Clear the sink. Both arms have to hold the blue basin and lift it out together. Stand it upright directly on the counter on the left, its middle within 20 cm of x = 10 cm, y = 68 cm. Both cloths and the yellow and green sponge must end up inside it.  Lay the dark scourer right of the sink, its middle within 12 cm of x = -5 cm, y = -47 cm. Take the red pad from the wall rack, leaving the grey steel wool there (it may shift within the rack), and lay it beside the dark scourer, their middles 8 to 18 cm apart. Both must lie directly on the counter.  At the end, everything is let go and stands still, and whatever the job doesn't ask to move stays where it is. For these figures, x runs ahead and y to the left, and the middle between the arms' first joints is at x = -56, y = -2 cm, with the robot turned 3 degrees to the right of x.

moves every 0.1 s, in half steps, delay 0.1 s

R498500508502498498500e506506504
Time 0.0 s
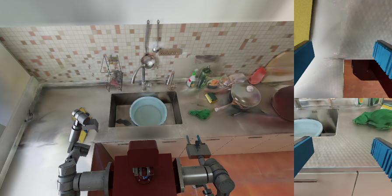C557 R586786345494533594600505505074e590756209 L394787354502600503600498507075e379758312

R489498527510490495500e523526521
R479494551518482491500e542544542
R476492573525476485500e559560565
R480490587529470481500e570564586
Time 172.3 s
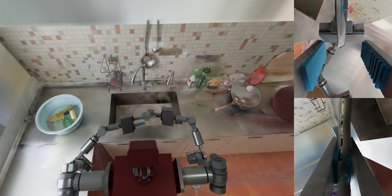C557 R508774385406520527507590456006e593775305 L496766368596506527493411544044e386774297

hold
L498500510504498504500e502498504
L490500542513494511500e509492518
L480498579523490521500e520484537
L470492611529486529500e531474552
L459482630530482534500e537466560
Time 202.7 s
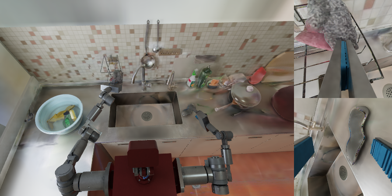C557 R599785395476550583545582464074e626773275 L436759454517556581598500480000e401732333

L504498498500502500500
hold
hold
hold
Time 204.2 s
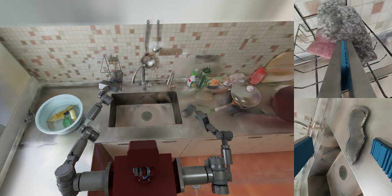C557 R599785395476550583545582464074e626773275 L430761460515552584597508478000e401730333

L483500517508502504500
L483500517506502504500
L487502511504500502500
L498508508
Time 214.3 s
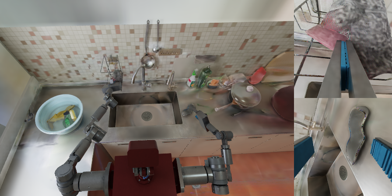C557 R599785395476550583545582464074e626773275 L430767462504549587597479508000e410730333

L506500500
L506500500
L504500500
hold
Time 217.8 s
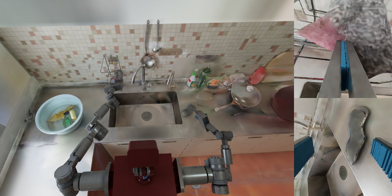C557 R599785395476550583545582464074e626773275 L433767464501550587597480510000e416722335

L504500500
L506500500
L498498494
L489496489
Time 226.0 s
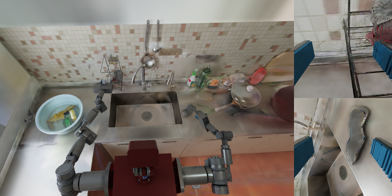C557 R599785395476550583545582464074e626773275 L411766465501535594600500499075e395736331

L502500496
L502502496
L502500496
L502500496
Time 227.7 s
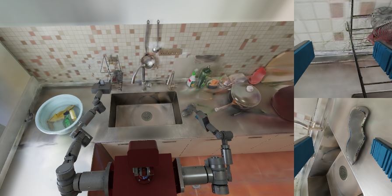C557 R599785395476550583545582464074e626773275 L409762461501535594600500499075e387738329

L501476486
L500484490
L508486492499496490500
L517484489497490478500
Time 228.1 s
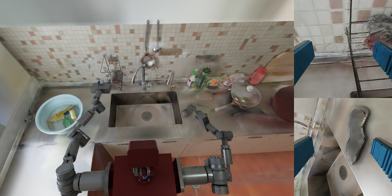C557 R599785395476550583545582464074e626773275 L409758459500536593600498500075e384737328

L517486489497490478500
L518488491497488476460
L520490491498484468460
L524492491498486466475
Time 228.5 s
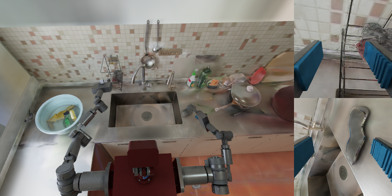C557 R599785395476550583545582464074e626773275 L413754457499538593597477511040e387738328

L522494493496486468487
L520494495496484468494
L518496495498484468500
L512498497499492482500
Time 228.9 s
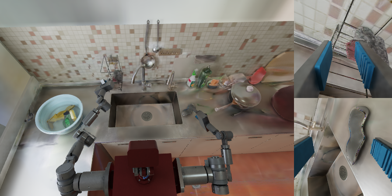C557 R599785395476550583545582464074e626773275 L418753455498540591586454522028e393740329

L510500499499492482500
L514500497497486472500
L510500499497492482500
L510500499497492482500
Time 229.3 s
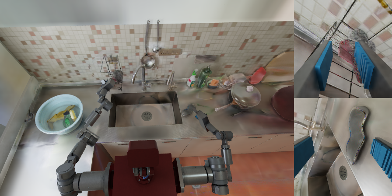C557 R599785395476550583545582464074e626773275 L421753455499542591577442527028e397741329

L512500499497488474500
L512500499499490480500
L510502499499492482500
L510504500497490476500
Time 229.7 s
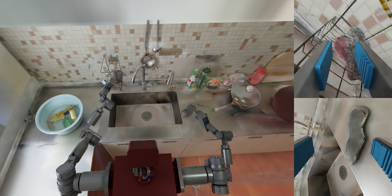C557 R599785395476550583545582464074e626773275 L423753454499543590564431534028e401741329

L510502500497490478500
L508504498499490480500
L508502500499490480500
L506504500497492482500
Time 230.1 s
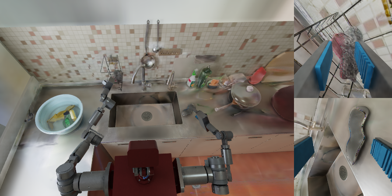C557 R599785395476550583545582464074e626773275 L424754455499545589549422540028e404741329

L504502500499494488500
L504502500499494488500
L506502500499492484500
L504502500499492484500
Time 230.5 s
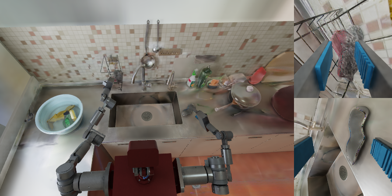C557 R599785395476550583545582464074e626773275 L425755454500547588537418543028e406741329

L504502500499494486500e494494502
L502502500499496490500e490494503
L502502502499496490500
L502502502499492484500
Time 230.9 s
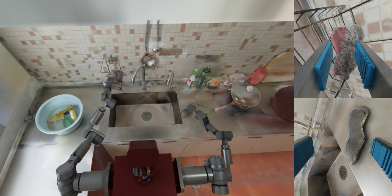C557 R599785395476550583545582464074e626773275 L426756454500548588528416546028e406741330

L502502502499492484500
L504502500499492484500
L502502500499496490500
L502502502499496490500e490494503
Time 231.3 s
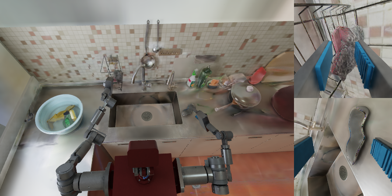C557 R599785395476550583545582464074e626773275 L426756455501549587516414548028e407740330

L502502502499492484500e490494503
L502502502499492482500
L500504502499492486500
L500502500500496494500
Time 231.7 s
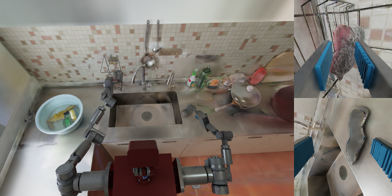C557 R599785395476550583545582464074e626773275 L426757455501550587502413550028e407739330

hold
hold
hold
L502508506500500500494
L505516510502500500494
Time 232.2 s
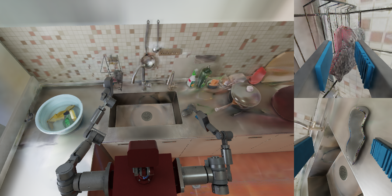C557 R599785395476550583545582464074e626773275 L426757456502549587502413549025e408739330

L505518512
L503516510
L501510510504500500500
L501508512e490496501
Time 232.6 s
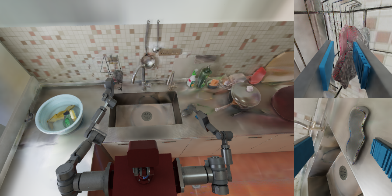C557 R599785395476550583545582464074e626773275 L427760458501548588502412548023e408739330

L501510512504500500500e488492503
L501506510
L500504506
L500502506
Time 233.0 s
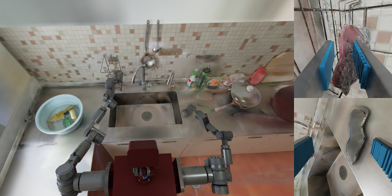C557 R599785395476550583545582464074e626773275 L427763460501546589502411546023e408738331

L500504508502500498500
L500504508
L500504508
L502500506
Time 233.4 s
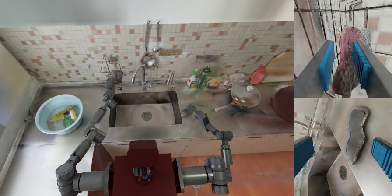C557 R599785395476550583545582464074e626773275 L427764462502546589501411546023e408736331

L502500506
L500502506
L500502506e492490504
L500502504e492490504
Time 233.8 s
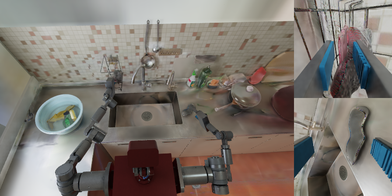C557 R599785395476550583545582464074e626773275 L428764463502546589501411546023e409734332

L500500504
L500500504
L502500504
L502502504
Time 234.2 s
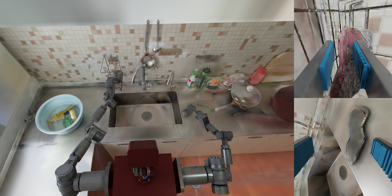C557 R599785395476550583545582464074e626773275 L427765464502546589501411546023e409732333

L500500504
L500500504
L502500504
L500500504
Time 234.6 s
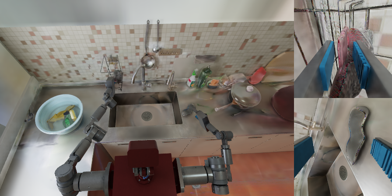C557 R599785395476550583545582464074e626773275 L427765464501546589501411546023e410730333

L500500500
L500500500
L498500492
L500496492
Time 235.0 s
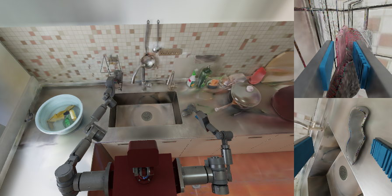C557 R599785395476550583545582464074e626773275 L428764464502545589501411545023e410730333

Le500504500
hold
hold
hold
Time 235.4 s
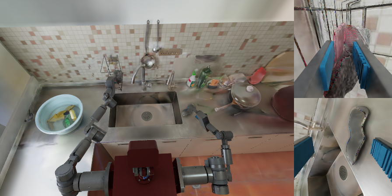C557 R599785395476550583545582464074e626773275 L427764464502545589501411545023e409732333

hold
hold
hold
L496494494
L493490488
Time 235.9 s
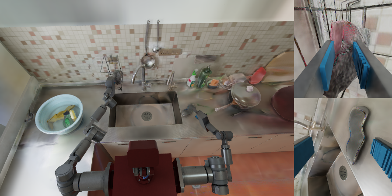C557 R599785395476550583545582464074e626773275 L427763463502545589501411545023e408733332

L489488481
L491486478
L493488478
L493484484499506514500
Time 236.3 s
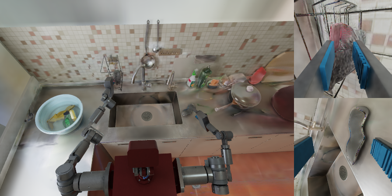C557 R599785395476550583545582464074e626773275 L425760459502545589501411545023e403738331

L491482488501512530500
L489482489502514534500
L488486491502514532500
L488488493502514532500
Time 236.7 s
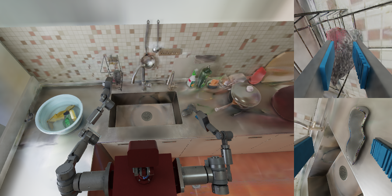C557 R599785395476550583545582464074e626773275 L423756457500544590527413542023e398738330

L486488495502516534500
L484492499500516532500
L484494499500514532500
L486494501502514534500
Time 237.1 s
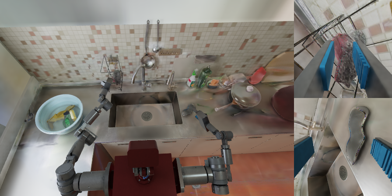C557 R599785395476550583545582464074e626773275 L420756456499544590552424538023e393737330

L484496503502516534500
L484498503502516532540
L484500505502514532540
L482502507502514532529
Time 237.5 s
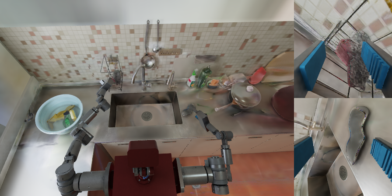C557 R599785395476550583545582464074e626773275 L417755456500542591574439528063e388734330

L484500507502516532512
L484504509500514532500
L486504509501512528500e504508498
L490502505501508518500e508516496
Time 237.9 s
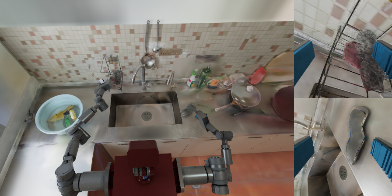C557 R599785395476550583545582464074e626773275 L413754459499540592590460518074e386732331

L490504505501506514500
L490506507501508520500
L490504507501508520500
L492504504501508514500
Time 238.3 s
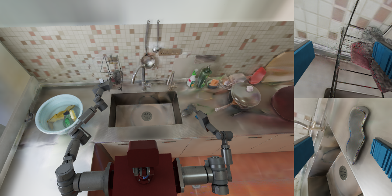C557 R599785395476550583545582464074e626773275 L412756460499540592595471513074e386733330

L492504504501506512500e502510496
L492504506501506512500e508512498
L494502506501504510500
L494504504500504510500
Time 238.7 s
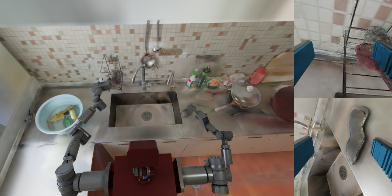C557 R599785395476550583545582464074e626773275 L409756461499538592598480509074e386733330

L496502504500504510500
L496504502500504508500
L496502502500504506500
L496502502502502506500
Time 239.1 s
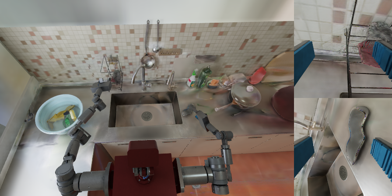C557 R599785395476550583545582464074e626773275 L409758461500539592599486506074e386733330

L496500502502502506500e506510498
L496502502500502506500
L496502504500502504500
L498502504500504504500
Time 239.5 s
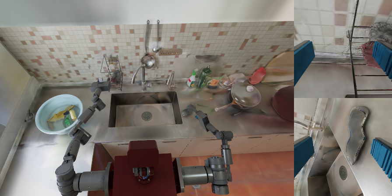C557 R599785395476550583545582464074e626773275 L407758462500538592600491504074e386733330

L498502502500504506500
L496502502502502506500
L494502502502502506500
L496502502500502506500
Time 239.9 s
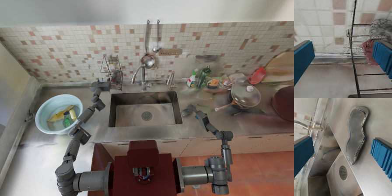C557 R599785395476550583545582464074e626773275 L408757462501537593600495501074e386733330

L496502504500502506500
L496502504500504506500
hold
Le506510498
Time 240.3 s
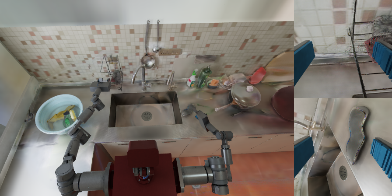C557 R599785395476550583545582464074e626773275 L407759463501538593600499499074e386732330

Le508512498
hold
hold
hold
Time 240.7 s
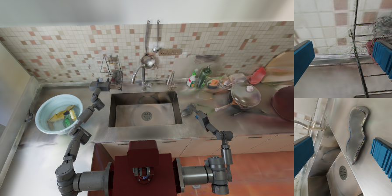C557 R599785395476550583545582464074e626773275 L406758463501537593600499499074e387733330

hold
L500510506502500500500
L497520512504500500500
L500516510
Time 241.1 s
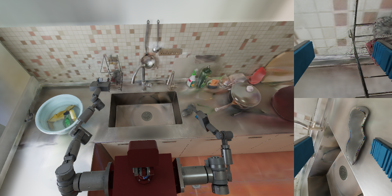C557 R599785395476550583545582464074e626773275 L406760464501536593600500499074e389733331

L499514512
L499518516
L501512510
L504508508
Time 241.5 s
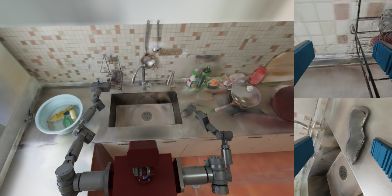C557 R599785395476550583545582464074e626773275 L406764467501536593600500499074e394733332

L501514510
L504508508
L502506506
L502504504
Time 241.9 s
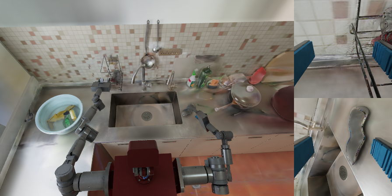C557 R599785395476550583545582464074e626773275 L406765469501535593600499499074e398731333

L506504502
L510502502
L514500501
L514500497
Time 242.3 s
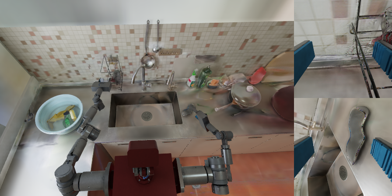C557 R599785395476550583545582464074e626773275 L407765469501536593600500499074e401730333

L512500493
L507504488
L505504488
L505504488
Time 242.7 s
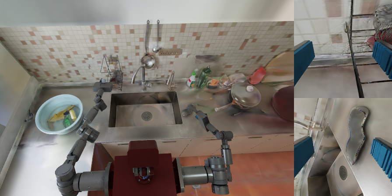C557 R599785395476550583545582464074e626773275 L410765467501536593600499499074e398734332

L504502490
L502504490
L500502492
L500502494
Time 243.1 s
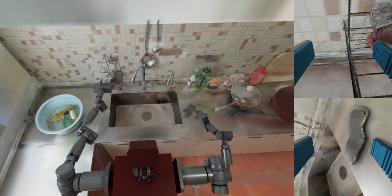C557 R599785395476550583545582464074e626773275 L411766465501536593600499499074e395737331

L502502494
L502502494
L500502494
L500500494
